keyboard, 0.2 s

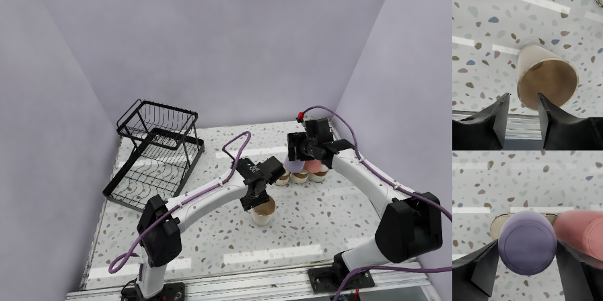R 257 685 534, -8 70 71, 99 0 11, 67. L 73 715 345, 1 93 37, 93 -14 34, 34. Camera 873, -2 78 63, 100 3 0

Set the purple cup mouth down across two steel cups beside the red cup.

R> f3 x3 L> a1 f8 s1 x1
